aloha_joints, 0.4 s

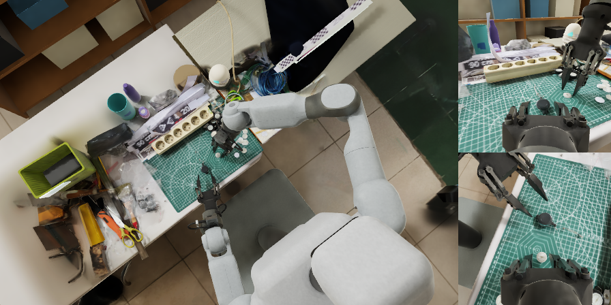R joints 14 60 -78 76 30 -17 -51, 463 -10 21, -12 36 -93, 95 32 0, 35. L joints 84 -73 -15 -106 -4 14 4, 423 86 38, 83 -37 -43, -40 -91 0, 50. Camera 261 85 1481, 12 -9 -99, -59 -81 0
[1.473, -1.272, -0.262, -1.847, -0.070, 0.251, 0.078, 0.56, 0.244, 1.045, -1.366, 1.329, 0.515, -0.299, -0.890, 0.39]

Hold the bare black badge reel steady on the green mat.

[1.447, -1.264, -0.241, -1.823, -0.086, 0.247, 0.061, 0.55, 0.241, 1.047, -1.367, 1.323, 0.514, -0.297, -0.887, 0.38]
